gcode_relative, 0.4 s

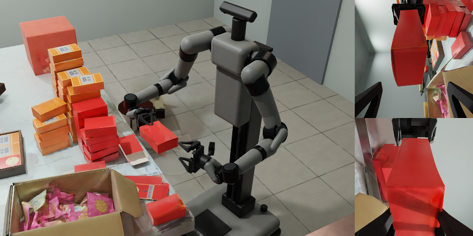R 431 -100 331, 22 98 -2, 0 2 100, 38. L 424 94 324, 20 -98 -3, -1 3 -100, 78. Base. Camera 1268 1067 1369, -53 -63 -56, -76 65 0

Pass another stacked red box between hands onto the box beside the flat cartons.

T1 G91 G1 X0.5 Y11.4 Z2.2 A-0.1 B-0.2 C4.3 S0.0
T2 G91 G1 X0.7 Y-2.4 Z4.8 A-0.9 B-0.5 C-1.8 S77.8
